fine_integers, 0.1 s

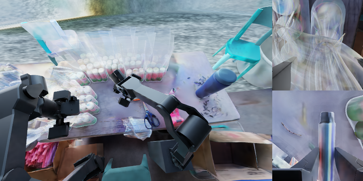R 375 6 52, 44 -6 -90, 76 -50 41, 14. L 219 291 157, 5 2 -100, -99 -10 -5, 62. Camera 81 4 635, 44 -5 -89, -10 -99 0
37479,594,5200,24518,13892,5283,1437,21873,29120,15721,-22925,20830,-355,6239

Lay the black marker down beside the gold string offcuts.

37018,1742,5598,25723,11765,4946,0,21971,29519,17026,-22875,20462,-637,8600
